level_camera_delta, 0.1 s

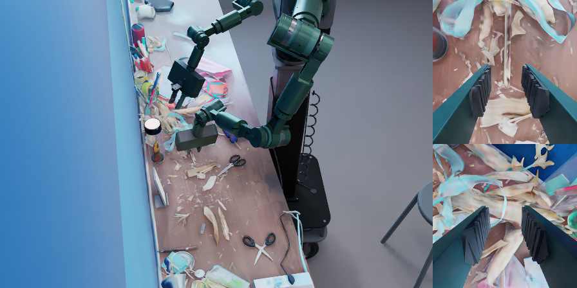R -172 1469 1788, -40 88 -25, -68 -11 73, 34. L -91 1511 1553, -13 91 40, 95 0 31, 35. Base. Camera 1577, 0 69 72, 100 0 0

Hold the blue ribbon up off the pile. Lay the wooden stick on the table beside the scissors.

R492522493499509499499 L500523506499499500499 B500500500
